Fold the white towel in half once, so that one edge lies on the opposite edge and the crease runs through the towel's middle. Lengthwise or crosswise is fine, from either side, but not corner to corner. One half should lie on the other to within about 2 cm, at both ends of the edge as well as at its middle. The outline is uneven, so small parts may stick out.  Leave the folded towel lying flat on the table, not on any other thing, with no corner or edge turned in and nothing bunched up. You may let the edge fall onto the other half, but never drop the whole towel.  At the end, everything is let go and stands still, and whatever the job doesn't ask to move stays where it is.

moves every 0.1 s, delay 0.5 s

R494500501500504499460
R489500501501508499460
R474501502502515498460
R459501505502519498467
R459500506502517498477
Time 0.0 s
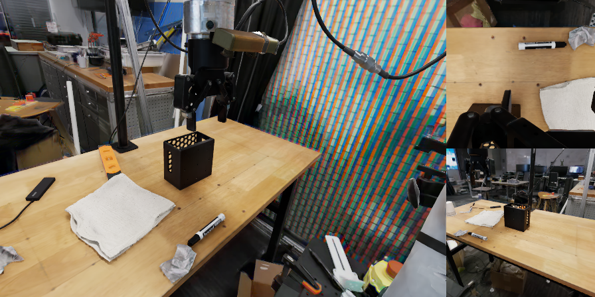C526 R496546362506600493435498424087e582454291

R454502508501517498487
R451504510501517498500
R448504510501518498500
R444506510502518497500
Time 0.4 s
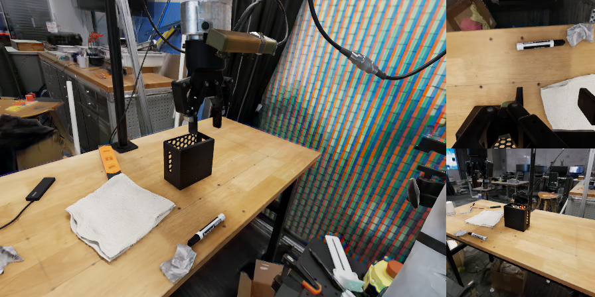C526 R493547362506600493427500431053e580454292

R442508510502519497500
R443509510502518497500
R444511511502518497500
R445512511502519496500
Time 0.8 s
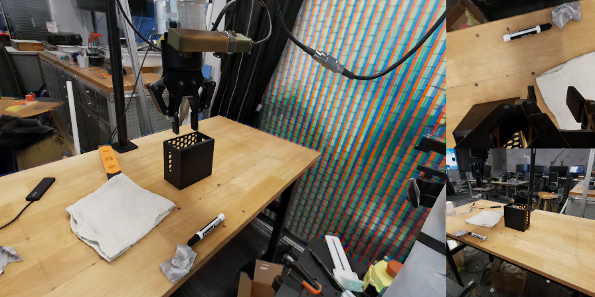C526 R482548363507600494417502444040e572455298

R447513511502518496500
R448516510502518496500
R449518510502519496500
R451518509502518496500
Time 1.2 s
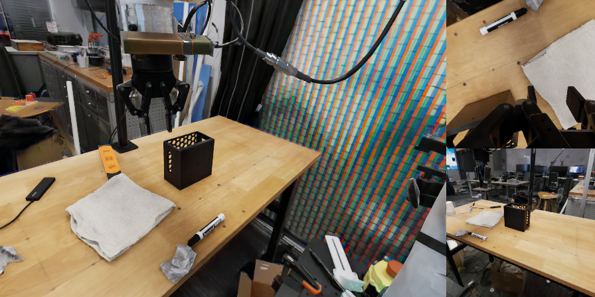C526 R467551364507600494409504459040e561457305

R452521509502519495500
R453523508502519495500
R455524508502518495500
R458528508502518495500
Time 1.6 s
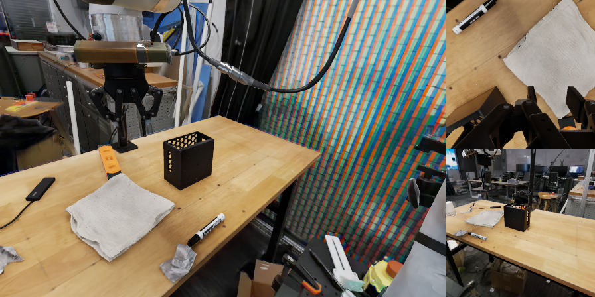C526 R454556366508600494403506475040e550462313

R461531509502519495500
R464532509502519495500
R468535509502519495500
R471537508502518495500
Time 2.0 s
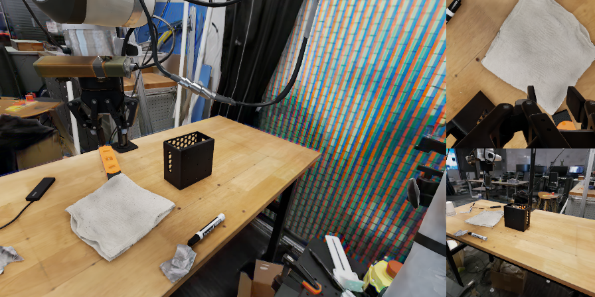C526 R441564367509599494401508493040e540468319

R474537507503517495500
R480526507502513496500
R484523506503512496500
R487519506503512497500
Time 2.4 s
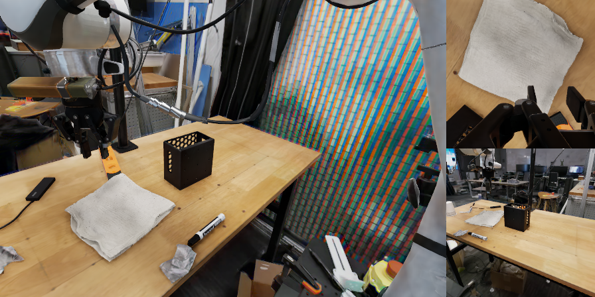C526 R431574368510599493401510510040e530477323

R490517506503512497500
R491515505502511498500
R491513505502509498500
R491511504502508499500
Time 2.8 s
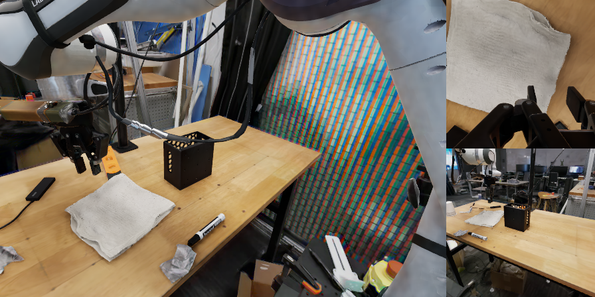C526 R426585368512599492404514524040e523485325

R491507504502506499500
R492506503502506500500
R492506503502507500500
R493508503502508500500
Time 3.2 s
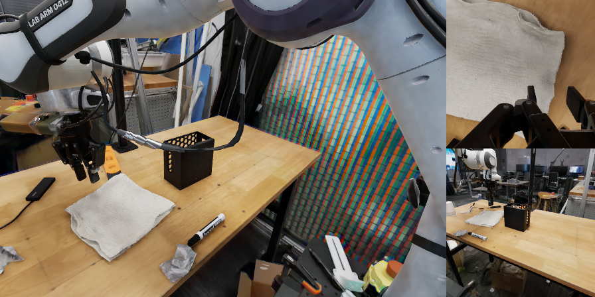C526 R425590369514599492407516533040e520489326

R493508503502508500500
R493506502501506500500
R493504502501504500500
R492501502
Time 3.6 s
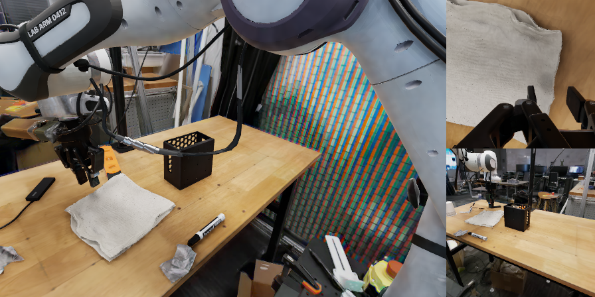C526 R425593369515599492409516537040e519490326

R492500502
R492499502
R493499501
R494500501
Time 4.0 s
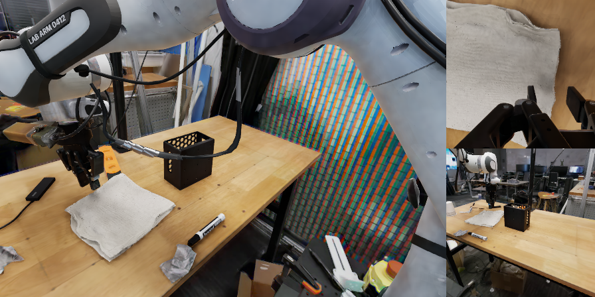C526 R425595369515599493411517542040e518491326

R496500500
hold
hold
hold
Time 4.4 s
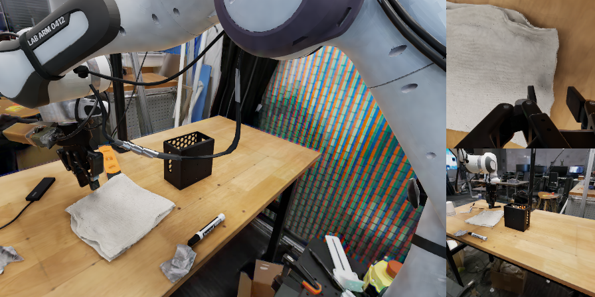C526 R424595370515599493411516543040e518492326

R502499499
R502499499
R502499499
R502499499
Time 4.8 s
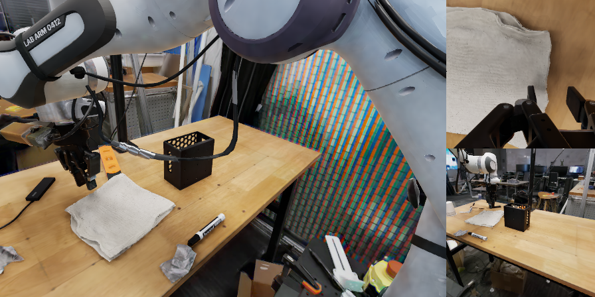C526 R422595370514599493411515544040e517493326

R502499499
hold
hold
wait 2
R500502501
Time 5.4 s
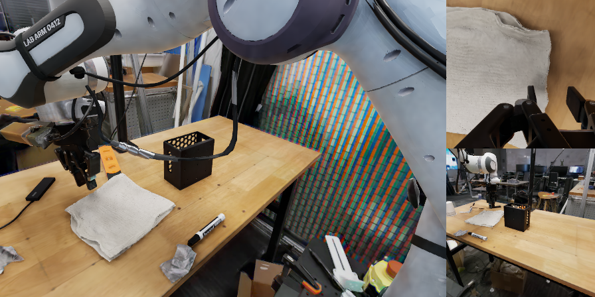C526 R423595370514599493412516544040e517493326

R500505501
R500506502
R500509503
R500511503
R499511504
R498511504
R497512505
R496511505
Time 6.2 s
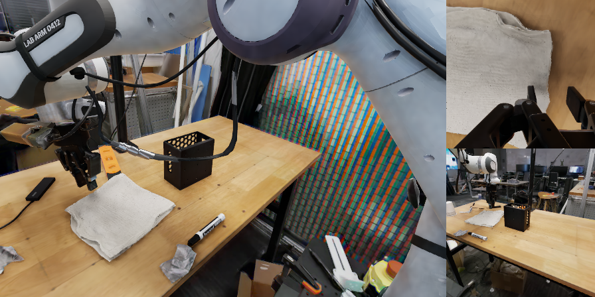C526 R423596370515599493412517544040e517493326

R495512506
R495512506
R494512506501499503500
R494512505501499503500
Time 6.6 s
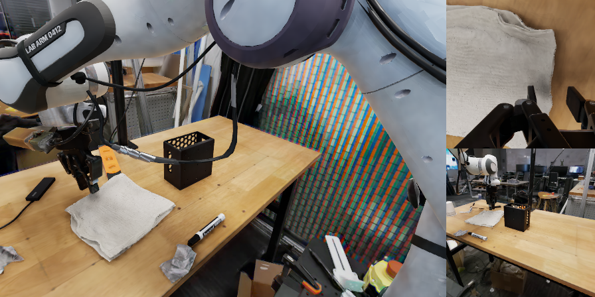C526 R424598370516598492412518544040e516494327

R494513505501499503500
R494512505501499503500
R494513505501499503500
R494513505501499503500
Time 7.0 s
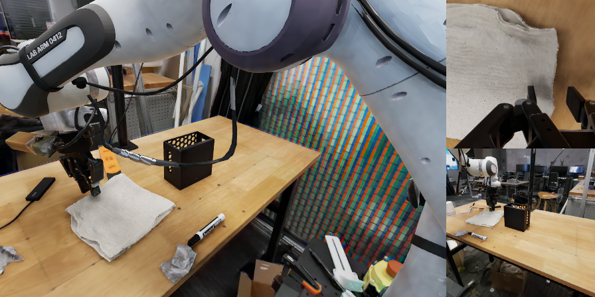C526 R424600370517598492412519544040e516496327

R494512505501499503500
R494512505501499503500
R495511505501499503500
R495511505501499503500
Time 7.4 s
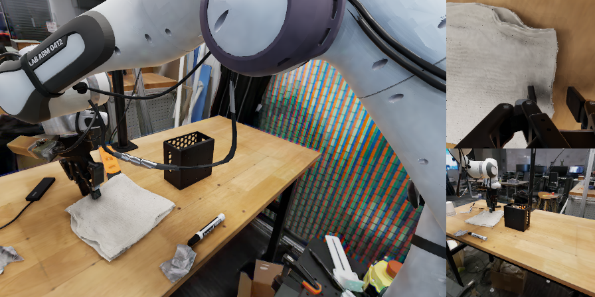C526 R424603370517598492412519544040e515497327

R495511505501499503500
R495513505501499503500
R495515505501499503500
R495517505501499503500
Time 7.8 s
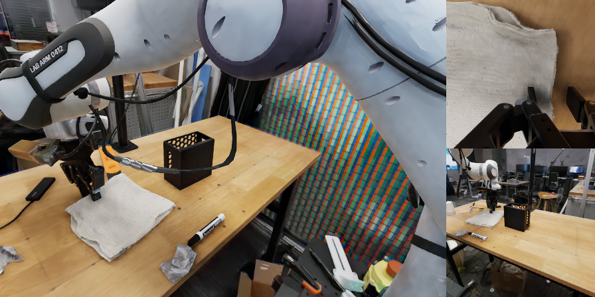C526 R424605370517598492412519544040e515497327

R495519505501499503500
R500500500500500500500
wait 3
R500500500500500500460
R500500500500500500460
R500500500500500500463
R500501500500500500473
R501502500500500500483
R502504500500500500490
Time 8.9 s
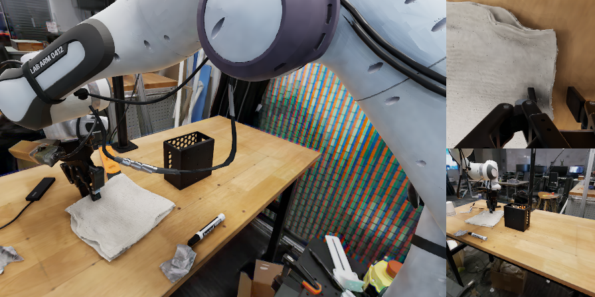C526 R424605370517598492412519544037e515498327

R502503500500500500490
R502503500500500500490
R502503500
R501502500
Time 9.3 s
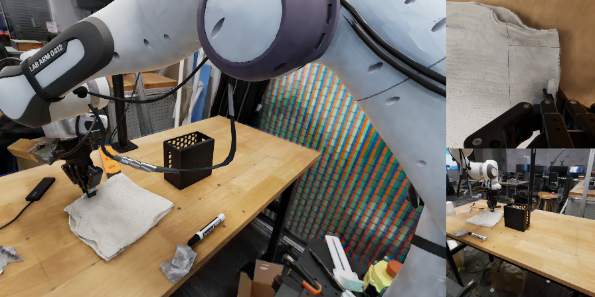C526 R424604370516598492412518544009e515498327

R501502500
R501502500
R502497499
R502492499501500501490
R506477497502499503490
R509463495502499505490
R517447491503499507490
R525436488504499509491
R535433483505499510490
R543435480505499510490
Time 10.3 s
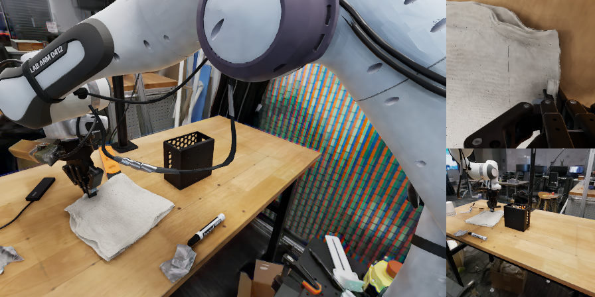C526 R424605370517598492412519544009e516496327

R551442475505499511490
R556449473505499511491
R558463472505499511490
R559475472504499510490
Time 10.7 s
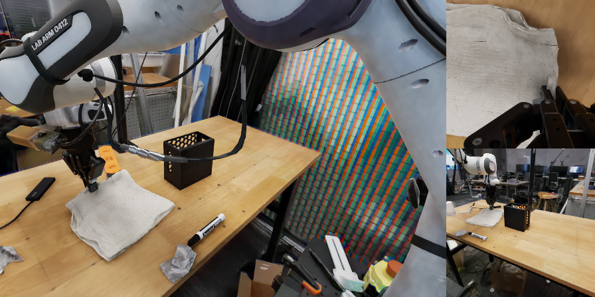C526 R427592369511599495411512545009e523485323

R552484475504499509490
R547498477504498509491
R543508479505498510490
R536512482505498510490
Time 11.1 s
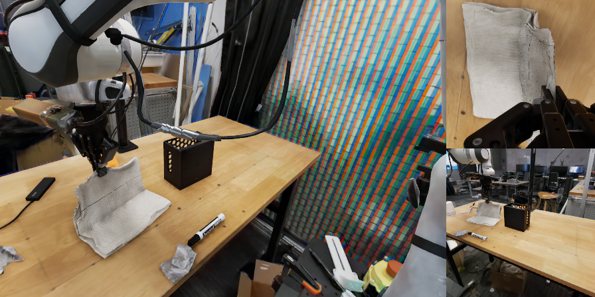C526 R439578363502600500411502545009e538469315

R534518483505498510491
R530520485505498511491
R527520487505498510491
R519511491504498508491
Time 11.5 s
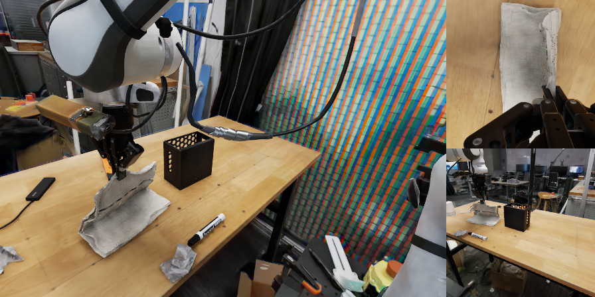C526 R452578356495600503411494546009e551460308

R514507493504498507491
R509504496504498506491
R508504497503498506490
R507504497503498505491
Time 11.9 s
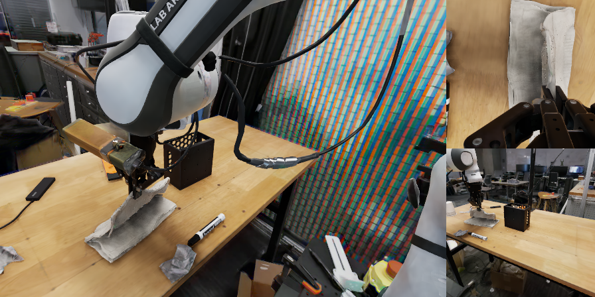C526 R461587352487599507412485545009e557458305

R506504498503498505490
R505504498503497504491
R502501499502497503491
R501501500502497503491
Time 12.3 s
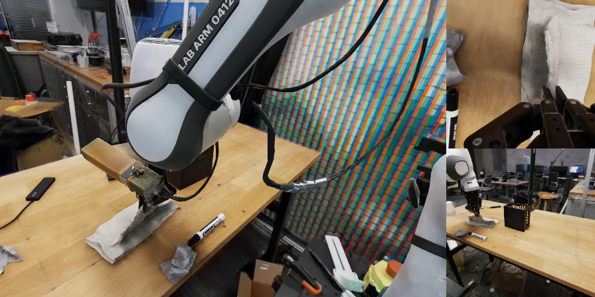C526 R465592350483598509413481545009e558457305

R501501500502497503491
R501503500502497503491
R501503500502497502491
R500502501502497502491
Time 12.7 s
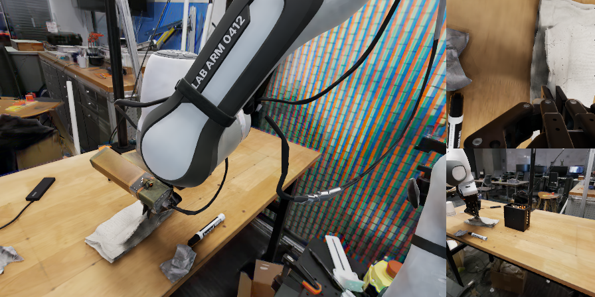C526 R468595349480597510413478545009e559457304

R498500501502497501491
R498500501502497501491
R498500501501497501491
R498500501501497501491
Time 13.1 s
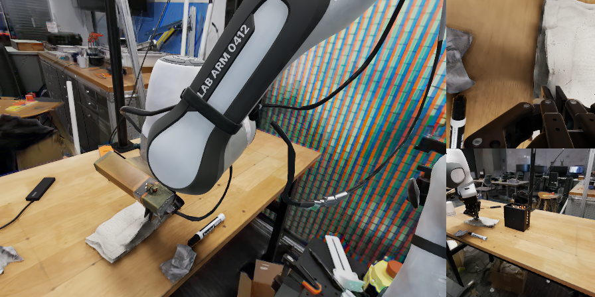C526 R468596348478597511414476545009e559457304

R498500501501497501491
R498499501
R497499500
R497499500
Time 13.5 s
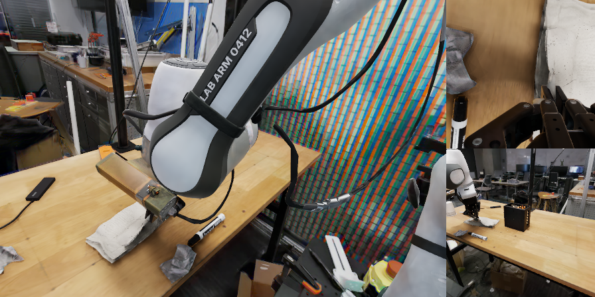C526 R469596348478597511414475545009e559457304

R498499500
R498499500
R498499500
R498499500
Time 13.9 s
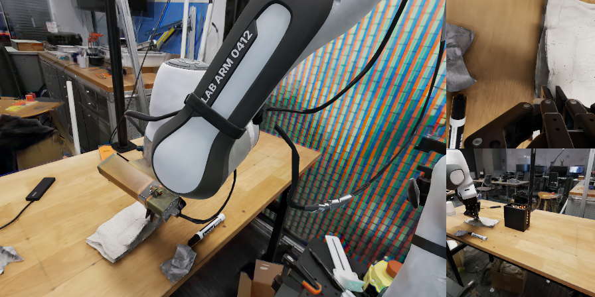C526 R469596349477597511413474542009e559457305

hold
hold
hold
hold
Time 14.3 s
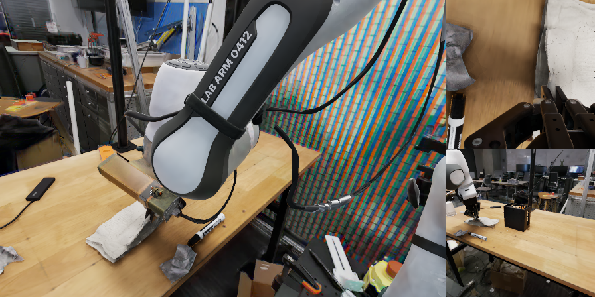C526 R468596349477597511413474542009e558457305

R499499500500500499540
R499499500500500499540
R499498500500500499540
R499497500500500499540
R500488500499500496540
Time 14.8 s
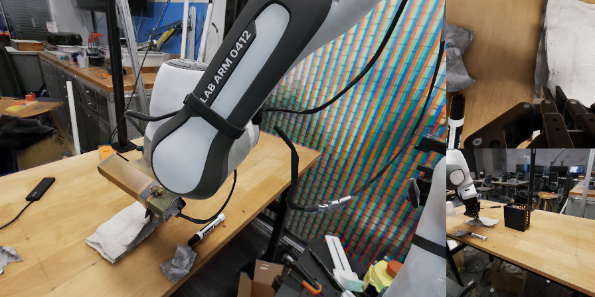C526 R468596349477597511413474542009e558457305

R500479500498500494540
R500463500496500490538
R500448500495500487529
R500437500494500486520
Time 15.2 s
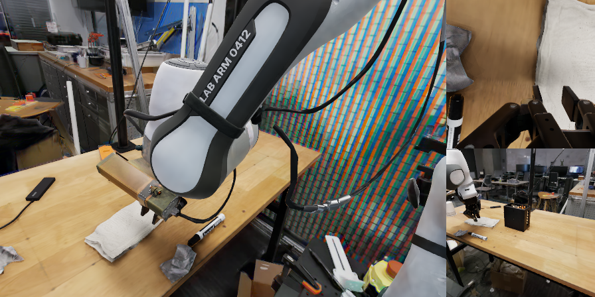C526 R468596349476596511413474542039e559457304

R500433500493501485510
R501442500494501487500
R502454500495501489500
R503473500497501492500
